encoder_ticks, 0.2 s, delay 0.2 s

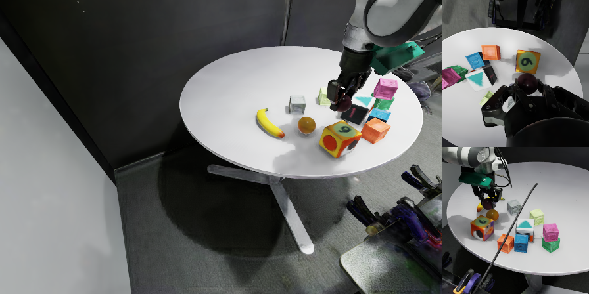R joints -3 9 5 -139 -2 148 0, 493 19 144, 0 -1 -100, -7 100 -1, 52. Camera 147 537 533, 66 -24 -71, -42 -90 -8
2013,2145,2108,466,2023,3736,2044,52

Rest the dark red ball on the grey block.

2009,2375,2097,814,2014,3615,2021,12
